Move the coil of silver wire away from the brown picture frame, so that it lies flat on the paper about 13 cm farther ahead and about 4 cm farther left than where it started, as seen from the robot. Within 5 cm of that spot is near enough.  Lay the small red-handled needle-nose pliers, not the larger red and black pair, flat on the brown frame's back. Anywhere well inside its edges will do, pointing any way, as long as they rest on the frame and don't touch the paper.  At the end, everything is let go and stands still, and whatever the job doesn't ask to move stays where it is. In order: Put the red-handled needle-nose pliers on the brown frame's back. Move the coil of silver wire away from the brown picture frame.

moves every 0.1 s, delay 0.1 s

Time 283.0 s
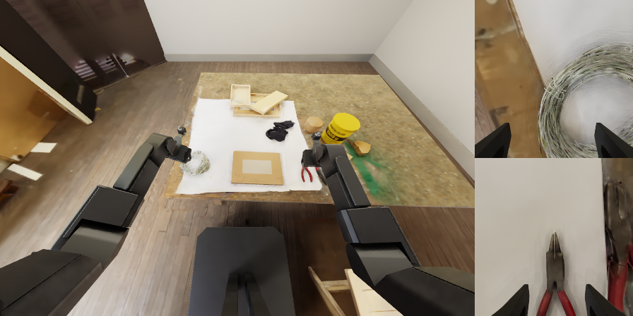C559 R577643330501595530600500496043e590598238 L434641336508597523595500469064e405589250

R503506502 L499508501
R502505503 L500508500
R501505503 L501509500
R500504503 L501507500
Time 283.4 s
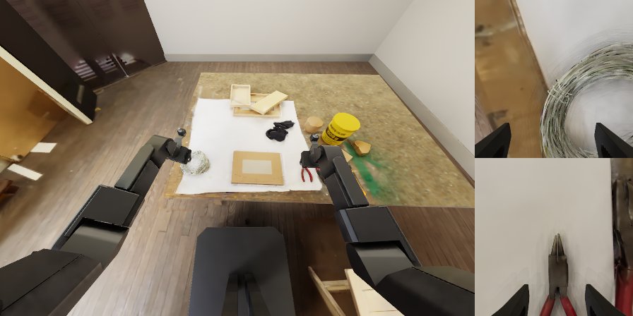C559 R578646330501595530600500496043e590598238 L434644336508597524595499470064e405589250

R500503502 L502505500
R499501502 L502502501
R499500502 L502501501
R499500502 L502500501
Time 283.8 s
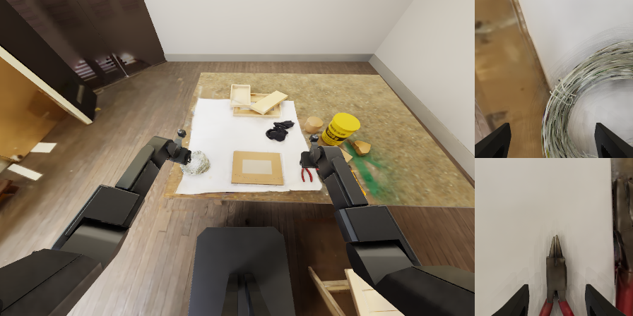C559 R578647330502595530600500496043e590598238 L433645336508597523595499470064e405589250

R499500502 L502501500
R499500502 L501500500
hold
hold
hold
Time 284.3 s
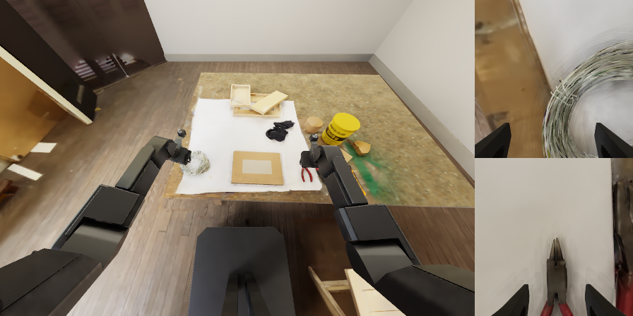C559 R578647331501595530600500496043e590598239 L433645336508597523595500470064e405589250

hold
R499504500 L502504500500500499495
R500508499 L502509500500500499495
R500509498499500500486 L501509500500499500487
R500507498499500500486 L503507499500500500490
R500504499499500500463 L504503500500500499460
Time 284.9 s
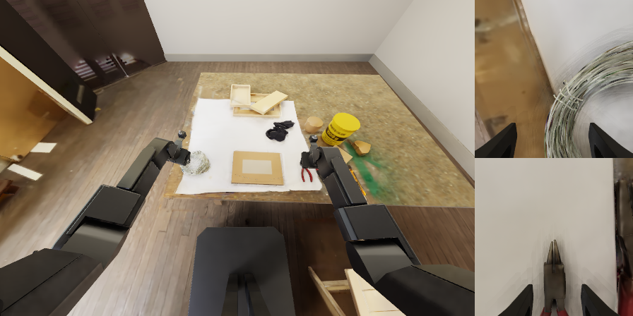C559 R578649331502595530600500496033e590598239 L432648337507597524595500470052e406589250

R500501499499500500471 L503502499499500499460
R499500500500500500484 L503501500499500499464
R499500500500500500484 L502500500500500499485
R499500500500500500484 L503500500500500499487
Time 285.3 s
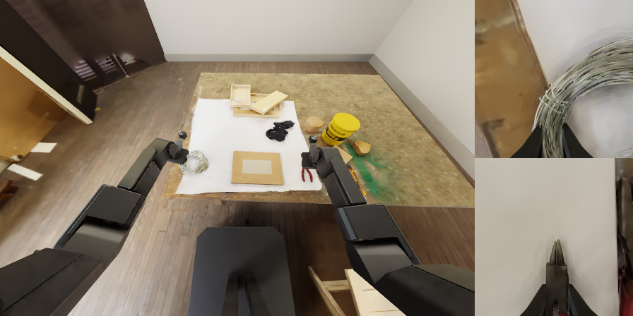C559 R578650331502596529600499496016e590598239 L433649337507597523595500470014e406590251

L502500499500500499487
L502500500500500499487
R499488500 L502491499
R499477500 L502482499
R500471502 L502477501
R501470504503500500490 L500475503
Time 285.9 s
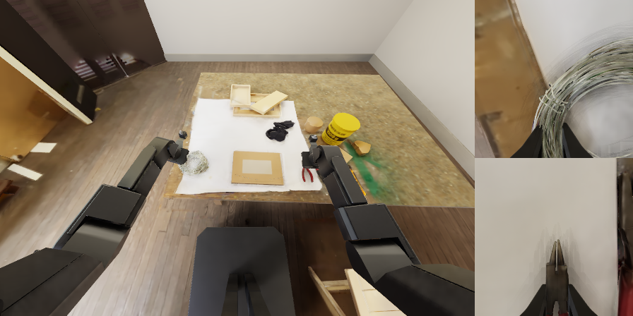C559 R577646330501596527600500496016e590598239 L434646336507598521595499470014e406590251

R503480503 L498483503
R506488503e509496500 L496489503
R507493502e508496500 L494494501
R507494502 L494494501
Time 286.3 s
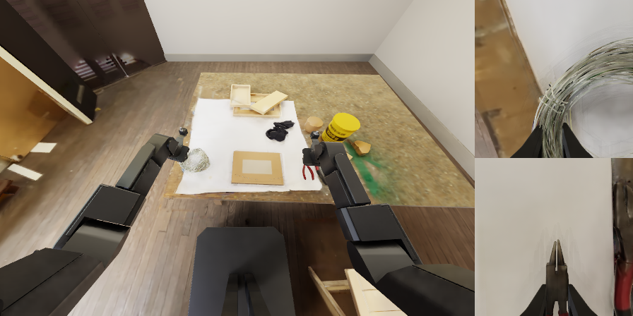C559 R577642330500596528600501496016e590597239 L435643336508597522595499469014e406590251

R503494502 L494494501
R502494502 L494494501
R502495502 L495496500
R503497501 L497498500
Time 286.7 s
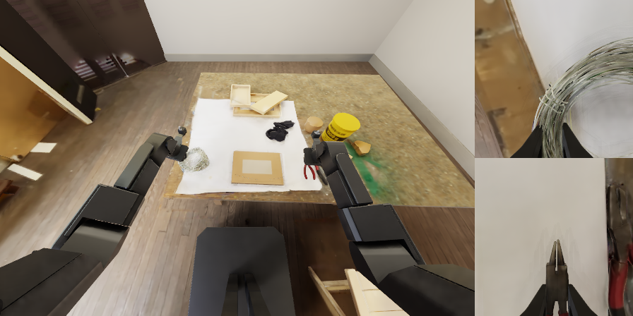C559 R577641330501596528600500496016e591597239 L434641336508597523595499469014e405589251

R502499501 Le496497501
R502499501
hold
L503501499
